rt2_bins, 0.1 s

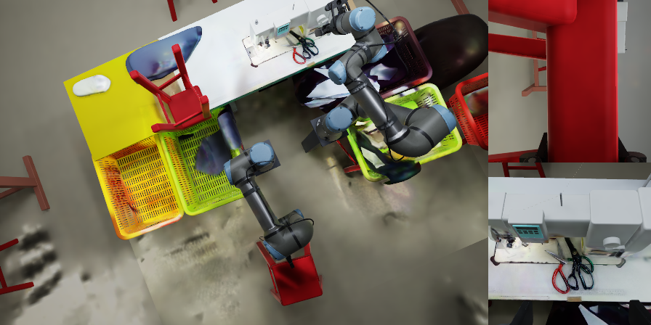R 368 -262 1147, 47 0 -88, 2 -100 1, 87. L -674 297 447, -100 -2 0, 0 0 100, 53. Camera -145 281 2401, 10 1 -100, -40 -91 -5

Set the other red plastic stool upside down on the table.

0 128 128 128 128 128 128 1 128 128 140 128 128 128 221
